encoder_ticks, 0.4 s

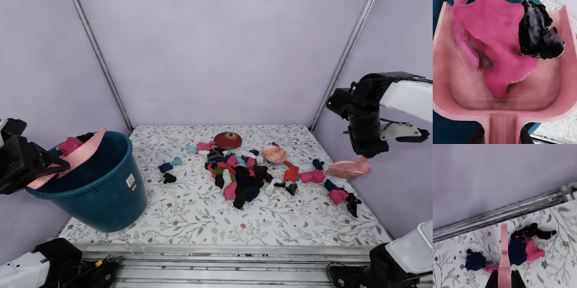R joints 8 92 89 -90 36 118, 277 -453 234, 6 -59 -81, -94 23 -24, 8. L joints -24 44 81 -90 -5 -51, 129 359 321, 60 -16 -78, 33 -84 43, 26. Camera -92 8 579, 77 2 -64, 2 -100 -1
2144,3097,3065,1020,2456,3389,8,1773,2550,2975,1025,1988,1467,26

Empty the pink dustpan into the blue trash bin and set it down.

2138,2954,2994,1060,2427,3140,0,1820,2599,3007,1075,2069,1206,0
